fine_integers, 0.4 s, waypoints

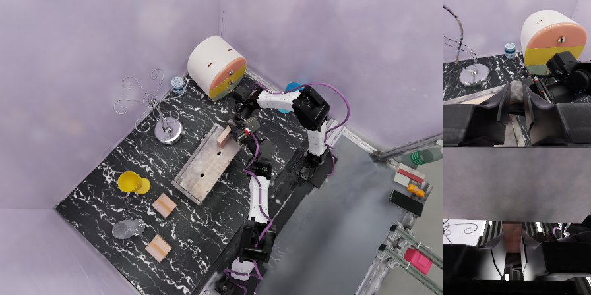R 377 -120 186, -3 100 -6, -100 -3 0, 21. L 373 -141 238, 97 -25 2, -25 -97 2, 22. Camera 207 161 1056, 16 -23 -96, -79 -62 1
37695,-12004,18618,-12780,12444,12008,2074,37285,-14078,23765,20624,-2457,20962,2215

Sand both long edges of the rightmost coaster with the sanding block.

37685,-12037,18569,-12788,12434,11985,0,38195,-11218,22621,21812,-1507,21742,0
